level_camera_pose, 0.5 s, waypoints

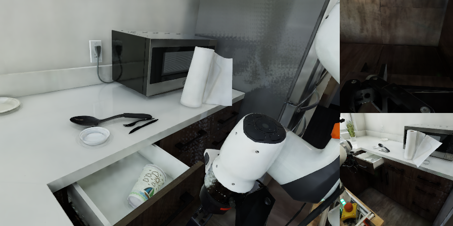R 131 477 344, -12 97 19, -66 6 -75, 88. Camera 386, 5 43 90, 99 -11 0
R533619336488597519434506425088

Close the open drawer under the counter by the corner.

R522632344488597520434507425088
